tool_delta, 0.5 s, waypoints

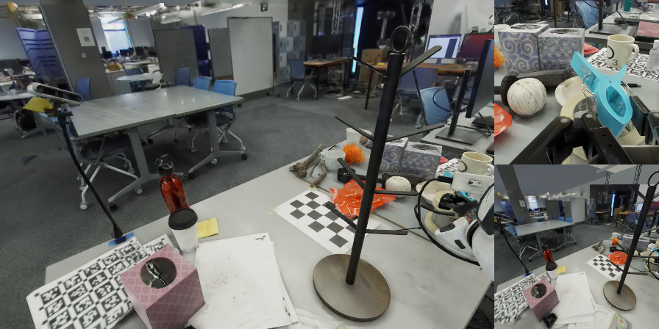R 551 397 522, 49 20 85, 87 0 -50, 37. Camera 542, -3 46 89, 100 6 0

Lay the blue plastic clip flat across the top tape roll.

R486497499497495481463
